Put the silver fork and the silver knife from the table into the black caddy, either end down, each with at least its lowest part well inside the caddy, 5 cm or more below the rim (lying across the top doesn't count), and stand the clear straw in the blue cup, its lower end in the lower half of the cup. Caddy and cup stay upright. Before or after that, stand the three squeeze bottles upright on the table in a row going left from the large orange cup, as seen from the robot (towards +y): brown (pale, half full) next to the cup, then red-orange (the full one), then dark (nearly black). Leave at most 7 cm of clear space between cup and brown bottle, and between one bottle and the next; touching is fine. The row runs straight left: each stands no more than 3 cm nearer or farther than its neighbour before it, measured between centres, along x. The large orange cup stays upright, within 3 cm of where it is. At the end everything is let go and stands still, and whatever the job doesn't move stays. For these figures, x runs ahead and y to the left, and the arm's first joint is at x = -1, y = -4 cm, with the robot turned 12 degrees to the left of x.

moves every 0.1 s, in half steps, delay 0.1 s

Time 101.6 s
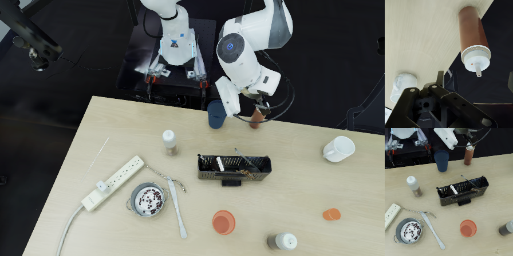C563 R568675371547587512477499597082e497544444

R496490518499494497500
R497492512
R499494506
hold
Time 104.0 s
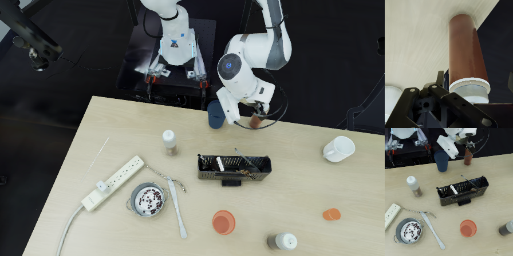C563 R571694377548586515473498596082e506549433

R512508484
R510500485
R508498486
R507498488496502500460
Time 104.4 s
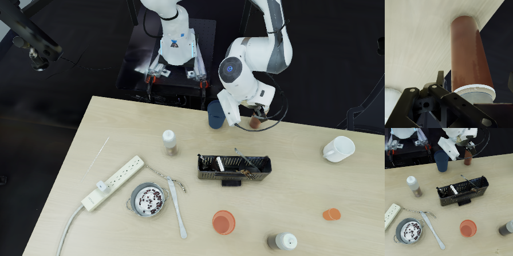C563 R572696376548586515473498596082e508550431

R506498490497502501460
R506500490497502501460
R506500490497502501460
R504500493497502501460
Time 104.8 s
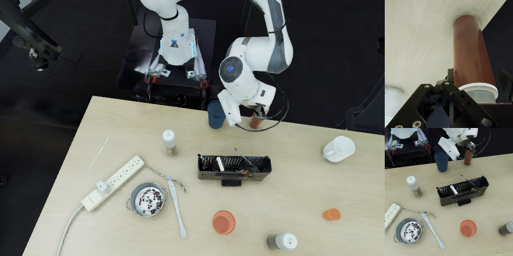C563 R572696375548586514473499596054e508550431

R502502497500502500460
R501502498500502500460
R499502497500502500460
hold
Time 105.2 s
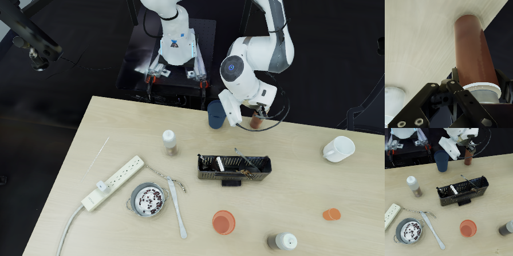C563 R573696375548587513474500596049e508550431

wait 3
R498488499
R498474499
R498444499
R499412502
R498416503
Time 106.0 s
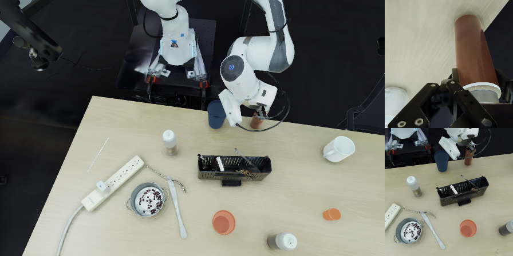C563 R573695374548587512475500597049e507550431

R496426510
R491448518
R487466525504496500490
R484474525506496501490
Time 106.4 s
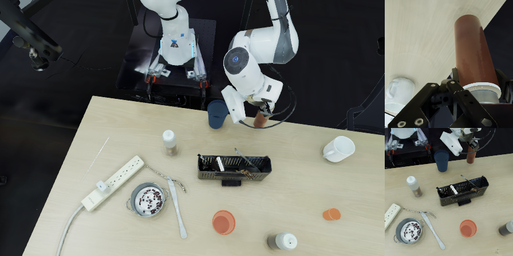C563 R575688372549587510476502597049e505548435

R487476525506496501490
R488474519
R493478512
R497484505
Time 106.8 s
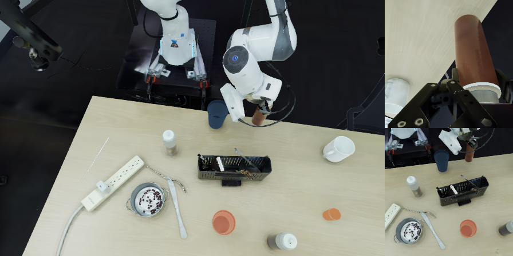C563 R573686374548587513474500597049e503547437

R501492503
hold
R503506499
R504508498
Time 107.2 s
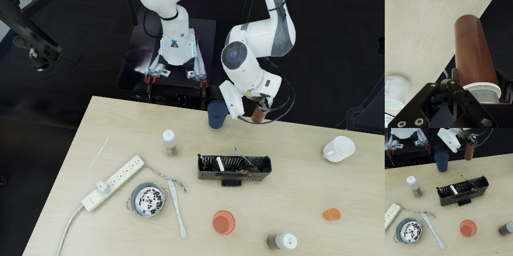C563 R572684375548587513474500597049e502546439

R503506495
R503506495
R503506495
R503506495
R503506495
R503506495
R504504493
R504502493
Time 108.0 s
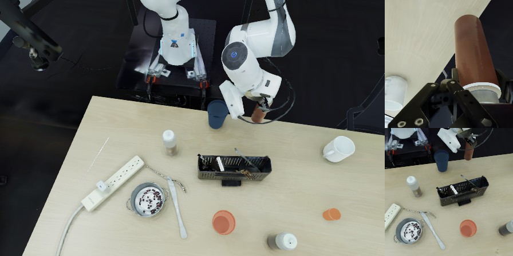C563 R572684376548587514474499597049e502546439

R504500493
R501500494
hold
hold
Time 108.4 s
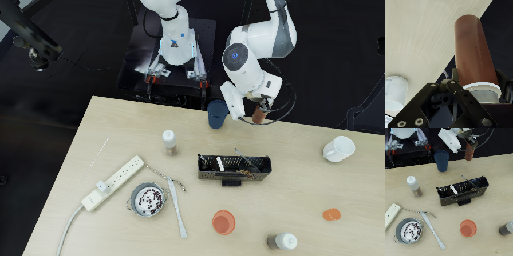C563 R573685375548587514474499597049e502546438

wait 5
R498468499500506500490
R499436497500512500490
R497394486498518499490
R495360478499522497490
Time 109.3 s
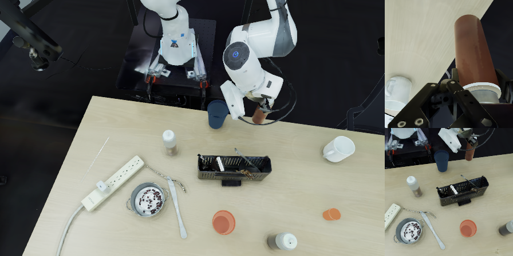C563 R573682373547587512477499597049e501546440

R493346458499524497490
R487346445502526497490
R483378433504524498490
R481412425504520498490
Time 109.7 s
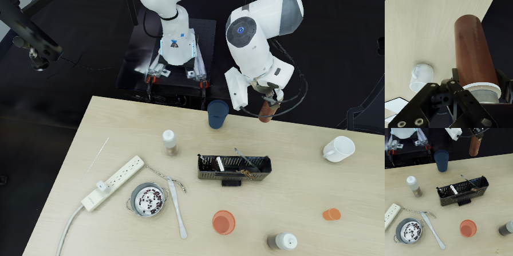C563 R574662365549587503490502599049e495543448

R481442422506518499490
R487468445507512500490
R490484440506510501490
R494494430506512501490
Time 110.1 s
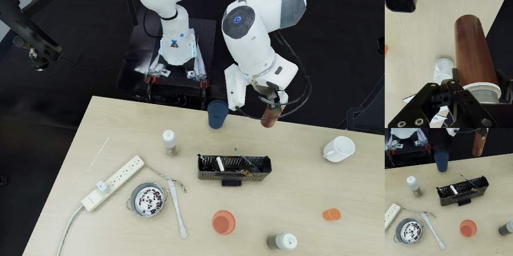C563 R571653354550586498499502600049e493542448

R495496414506514501490
R497498430506510501490
R496504424504510500490
R496510420506512499490
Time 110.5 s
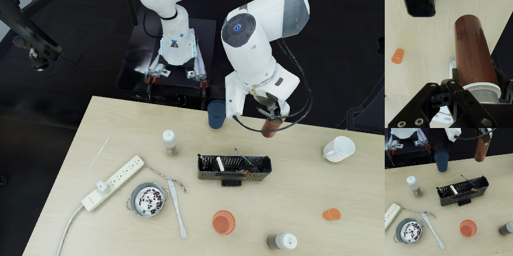C563 R570652343550587495506502600049e495544443

R495512410506514499490
R498510428504510500490
R500516425504510500490
R500518420504512500490
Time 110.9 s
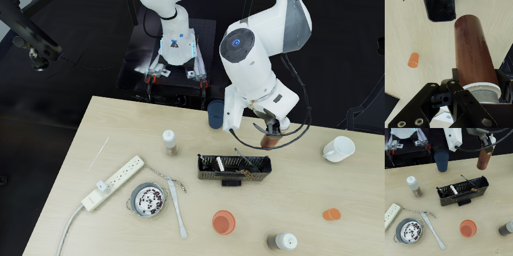C563 R568653332549587492513502599049e498546436

R498522409504514500490
R496518427503512499490
R497524422503512499490
R497528418503514499490
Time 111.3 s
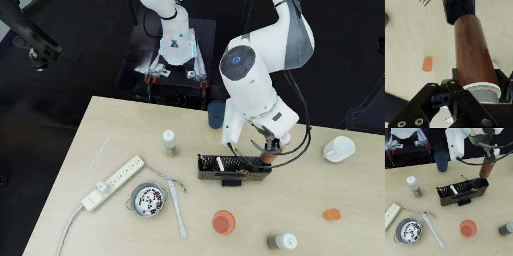C563 R567656321549587490519501598049e501550428

R499530407503516499490
R500524425501512498490
R500528420501514498490
R501532416501514498490
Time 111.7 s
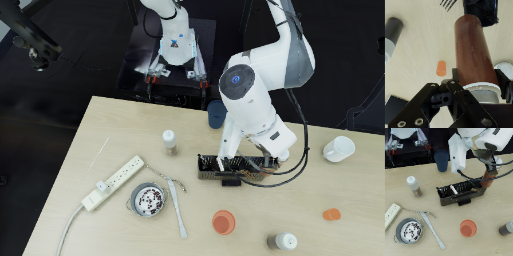C563 R566660311547587487525500597049e504554421

R500536406501518498490
R503528424501514498490
R502534421499514497490
R503536417500514496490
